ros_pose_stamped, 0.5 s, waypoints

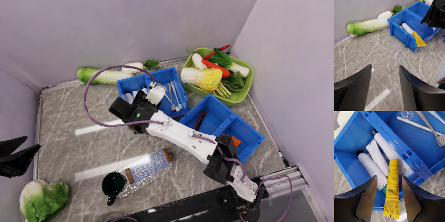R 453 12 149, 74 -33 -59, -60 -73 -34, 48. L 334 366 308, 76 -63 -17, -64 -77 0, 50. Camera 140 -4 758, 39 -10 -91, -25 -97 0
right_pose: {position: {x: 0.4531, y: 0.0121, z: 0.1486}, orientation: {x: -0.811, y: 0.368, z: -0.455, w: 0.002}}
right_gripper: {position: 0.0479}
left_pose: {position: {x: 0.3343, y: 0.3663, z: 0.3079}, orientation: {x: 0.720, y: -0.258, z: 0.606, w: 0.217}}
left_gripper: {position: 0.0498}

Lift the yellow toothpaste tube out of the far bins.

right_pose: {position: {x: 0.4592, y: 0.0353, z: 0.1307}, orientation: {x: -0.822, y: 0.347, z: -0.452, w: 0.010}}
right_gripper: {position: 0.0483}
left_pose: {position: {x: 0.3343, y: 0.3661, z: 0.3079}, orientation: {x: 0.720, y: -0.259, z: 0.606, w: 0.217}}
left_gripper: {position: 0.0499}
